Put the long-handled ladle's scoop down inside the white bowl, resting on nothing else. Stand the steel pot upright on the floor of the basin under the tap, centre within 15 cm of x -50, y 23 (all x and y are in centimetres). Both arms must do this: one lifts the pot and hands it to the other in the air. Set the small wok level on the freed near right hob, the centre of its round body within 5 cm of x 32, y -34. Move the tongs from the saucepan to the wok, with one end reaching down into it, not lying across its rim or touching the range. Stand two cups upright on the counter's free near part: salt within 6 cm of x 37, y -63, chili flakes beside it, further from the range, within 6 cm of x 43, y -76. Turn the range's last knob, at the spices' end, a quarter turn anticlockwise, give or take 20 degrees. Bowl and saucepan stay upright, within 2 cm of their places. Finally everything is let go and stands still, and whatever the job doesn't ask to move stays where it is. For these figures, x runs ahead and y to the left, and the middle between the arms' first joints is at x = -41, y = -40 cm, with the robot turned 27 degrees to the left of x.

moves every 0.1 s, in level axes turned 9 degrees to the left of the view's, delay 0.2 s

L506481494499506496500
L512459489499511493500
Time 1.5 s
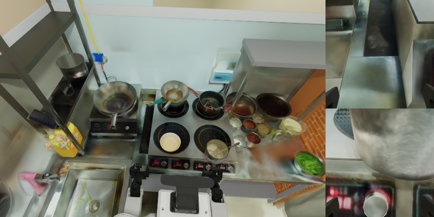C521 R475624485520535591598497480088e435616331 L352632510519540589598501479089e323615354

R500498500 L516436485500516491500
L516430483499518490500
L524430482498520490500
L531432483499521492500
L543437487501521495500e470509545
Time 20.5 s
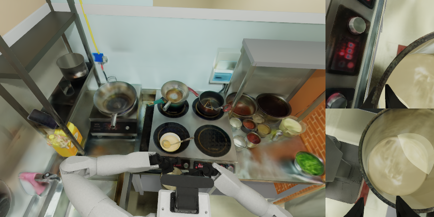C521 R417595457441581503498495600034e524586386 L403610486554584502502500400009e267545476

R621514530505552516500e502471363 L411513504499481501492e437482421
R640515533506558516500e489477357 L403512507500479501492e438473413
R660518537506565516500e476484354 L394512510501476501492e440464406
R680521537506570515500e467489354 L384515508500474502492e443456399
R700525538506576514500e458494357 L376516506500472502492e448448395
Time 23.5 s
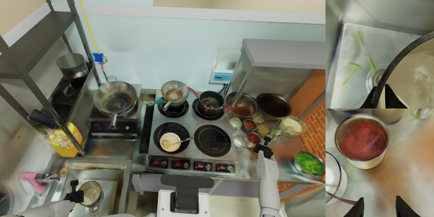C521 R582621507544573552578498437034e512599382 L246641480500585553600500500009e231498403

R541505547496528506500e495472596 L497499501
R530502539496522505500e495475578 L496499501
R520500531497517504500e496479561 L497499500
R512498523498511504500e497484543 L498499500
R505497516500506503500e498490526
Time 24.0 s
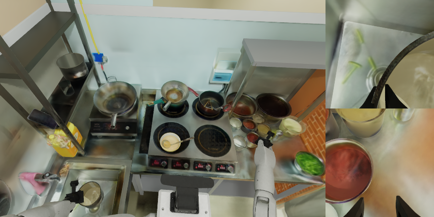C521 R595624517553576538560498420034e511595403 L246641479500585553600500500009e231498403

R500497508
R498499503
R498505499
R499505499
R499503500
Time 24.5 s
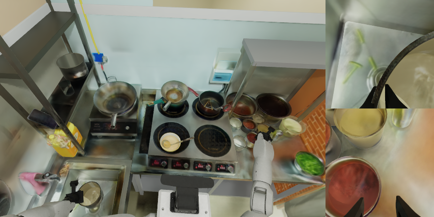C521 R597621523553577534554500416034e510591414 L246641479499585553600501500009e231498403

hold
hold
hold
R502507502 L500518500
R506514505 L500536500
R509523509 L503553500
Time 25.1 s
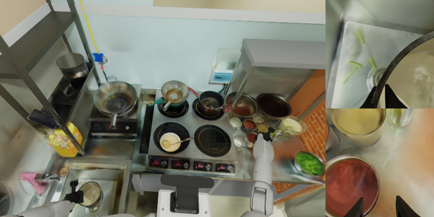C521 R597623523553578534554500416034e510591414 L245641480499585553600501500009e231499404

R513526511 L508561497
R514524512e505484518 L510562497499502498492e500548531
R513520512e504483519 L507561497e503549528
R509519508 L501561497e504551524
R509516503 L499568491e506557520
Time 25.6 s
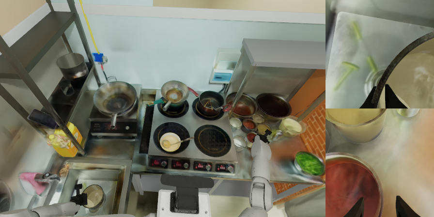C521 R600638527552579533554499416034e510587419 L245663481499584554600501500009e230517413

R504516502 L506559489497500499492e507549514
R500517502 L510544493
R498514502 L508526499
R497513502 L502515501
R498508501499500500466 L498508499
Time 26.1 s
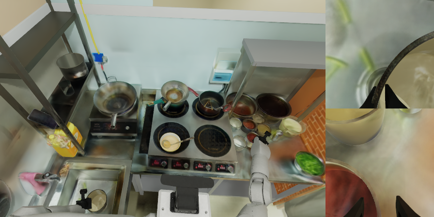C521 R604645528553578533553500415034e510584425 L246687479500585552600501499009e232535420

R499503501499500500466 L500504497
R499503499499500499479 L502502497
R498504498499499499488 L502502496
R498504498499499500488 L502502497
R499504498499500500488 L502502497
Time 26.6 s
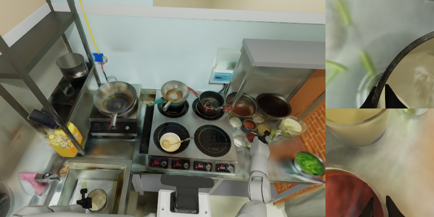C521 R604645530553577535553501415013e510583427 L245689481499585553600501499009e233538421

R499504498 L502501498500500500528
R499504498 L501501499500500500528
R499503498 L499501499500500500523
R499503498 L499501498
R499503499
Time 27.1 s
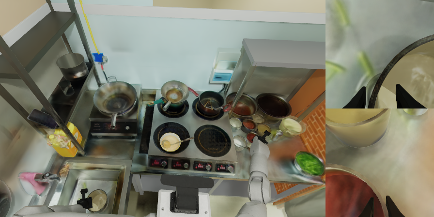C521 R604645530553577535554501416013e510583426 L246689481500584554600501499033e233538421

R499503499
R499502499
R506492496 L500484499
R514482492 L499467499
R519475490 L497460502
R523470491 L492464504
R521472496 L495479505
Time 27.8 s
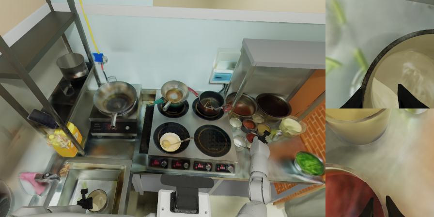C521 R603645528552579533555499416013e510583426 L247683478501585553600499500035e232533420

R513478501503501499490 L500492502
R506483506503500499490 L504500501
R504483508504500499490 L504501501
R503484509504500500490 L502501501
R503484509504499500490 L502500501
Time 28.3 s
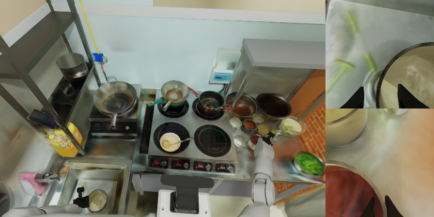C521 R609644522553580529553496415011e513582423 L244675479499585553600501500035e231526418

R503486508504499500490
R504489505
R504493501
R503497500
hold
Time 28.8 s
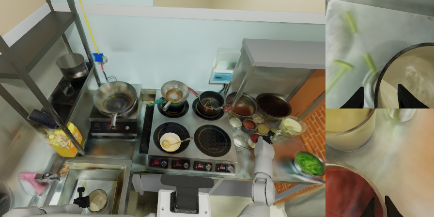C521 R608641525552579532554498416011e513582423 L245675480500584553600501500035e231526418

hold
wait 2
R500500482500497500490 L506481501499502500500
R501500463500493500490 L514462502498504500500
R504500439500489499490e526517415 L518441506499507500500
R508505442497492499490e523510430 L505456507501504501500
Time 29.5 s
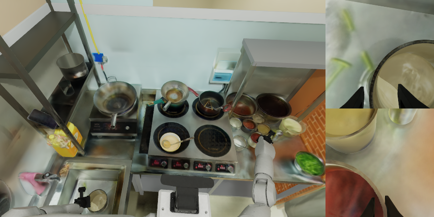C521 R608638525551578535556501417011e514582420 L249672479501586551600500498035e231523417

R506507429497489499490e527503413 L506454505501504502500
R502504448498491500490e522499433 L508472500499503501500
R501500440499488499490e525490421 L525461505502508501500
R503497429500486499490e529478409 L529452512505511503500
R504503425499487499490e527473412 L547445518509516503500e505466497
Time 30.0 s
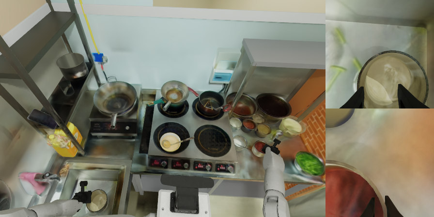C521 R609641506547579540565500424011e522585396 L256652481505586551599501488035e231506411

R503511423498487499490e524470415 L549448521511517505500e505473501
R499519436498489500490e518475432 L552456517511519507500
R497526449498491500490e512482448 L557460512510519505500
R497526462498493500490e507488465 L554460517511518505500
R499523474498497500490e503494481 L554458521512518505500
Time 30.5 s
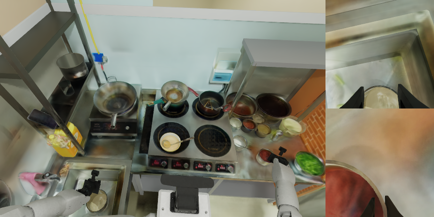C521 R610644487542578546574500433011e528580375 L282626492516576563590515459035e232496410

R500518484497500500490 L554457523512518506500
R500512491497501500490 L554459523512518506500
R498512493497500500526 L555461525512517506500
R498512493497500501526 L556464527512516506500
R498512493497500501521 L558466530513515506500
